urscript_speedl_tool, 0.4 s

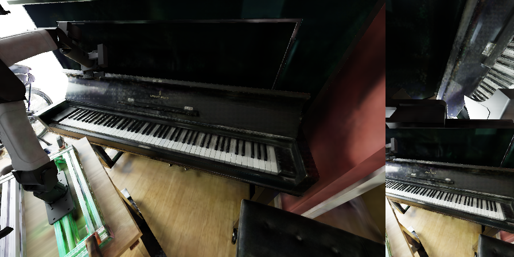R -513 274 729, 12 74 66, 7 66 -75, 74. Camera 537, -3 69 72, 100 4 0

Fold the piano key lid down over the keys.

speedl(in_tool([0.026, -0.034, 0.129, -0.09, 0.08, 0.26]), a=5)
rq_move(2)
